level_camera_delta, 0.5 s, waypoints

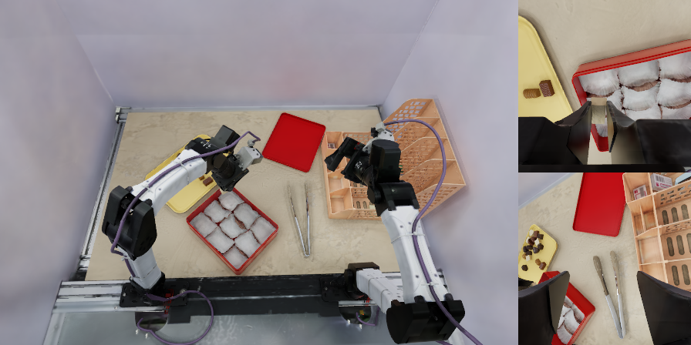R 258 727 461, -14 56 82, 89 42 -14, 87. L -80 852 453, 32 93 20, 56 -2 -83, 20. Camera 979, 2 86 51, 100 -2 0

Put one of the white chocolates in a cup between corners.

R500501500501500500500 L575496364499473489487
